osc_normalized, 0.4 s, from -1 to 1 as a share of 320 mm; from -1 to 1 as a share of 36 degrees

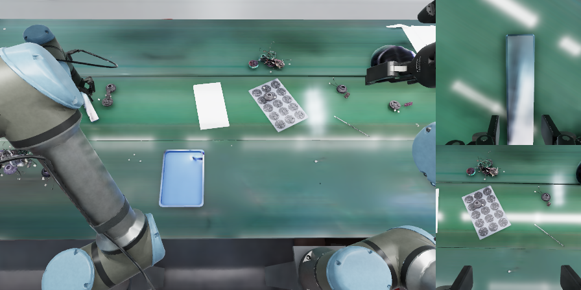R 375 -372 433, 49 1 -87, 2 -100 0, 88. L 617 505 27, 0 0 -100, 53 -85 0, 46. Camera -2 2 872, 45 -1 -89, -1 -100 1

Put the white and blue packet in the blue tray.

[0.000, 0.000, 0.000, 0.000, 0.000, 0.000, -1.00, 0.000, 0.001, -0.013, 0.000, 0.000, 0.000, -0.06]
